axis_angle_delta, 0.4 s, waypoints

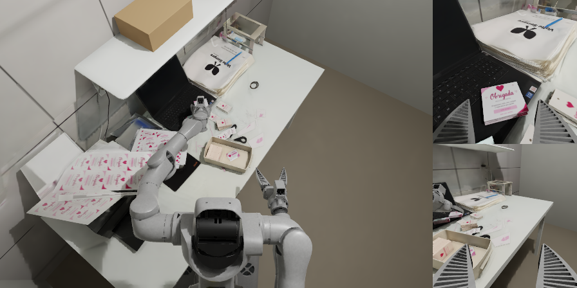R 335 -250 204, 92 2 -38, 2 -100 -1, 119. L 814 106 55, 76 4 -64, 5 -100 -1, 109. Camera -138 2 1374, 46 1 -89, 2 -100 0

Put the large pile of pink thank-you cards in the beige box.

left position: 0.2 -0.2 -2.3; rotation: -0.70 -0.60 0.38 0.1; gripper: 11.1
